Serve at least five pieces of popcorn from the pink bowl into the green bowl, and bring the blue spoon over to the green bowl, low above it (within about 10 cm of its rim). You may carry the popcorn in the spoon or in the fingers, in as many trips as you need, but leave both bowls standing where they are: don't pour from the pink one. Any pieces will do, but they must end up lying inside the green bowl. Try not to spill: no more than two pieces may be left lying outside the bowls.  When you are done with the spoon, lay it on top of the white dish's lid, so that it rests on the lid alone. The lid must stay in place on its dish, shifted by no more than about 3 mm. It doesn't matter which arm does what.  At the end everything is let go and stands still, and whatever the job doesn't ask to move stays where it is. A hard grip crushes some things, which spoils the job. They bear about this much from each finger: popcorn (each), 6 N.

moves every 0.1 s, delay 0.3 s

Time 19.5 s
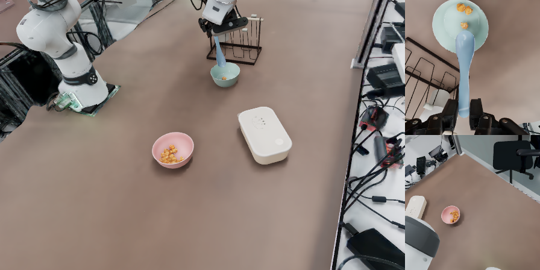C548 R498639504480583552407500464017e403527475

hold
R501502472497508501490e495498495
R498506402491527501490e480491485
R480510316485552501490e459484476
R473508337487545502490e460484481
R467502395492529502490e466486491
R445499384489538503490e455483497
R426501367486549503490e446481502
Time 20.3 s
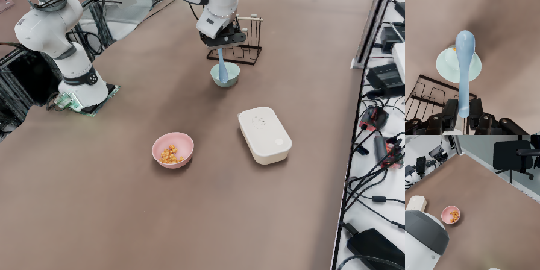C548 R499643466498587548400499499017e399526470

R430500388489541503490e452483504
R428498411492534502490e457486507
R455497460495520502490e471490512
R477498490496511502490
R489498505497505502490
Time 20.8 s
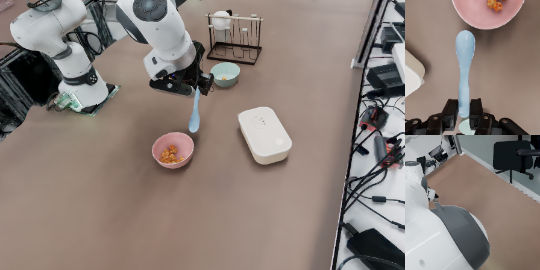C548 R479643419517592536411499545017e388522464

R493499507497503502490
R493499506498502502490
R493499504498501502490
R494498502
R496499500
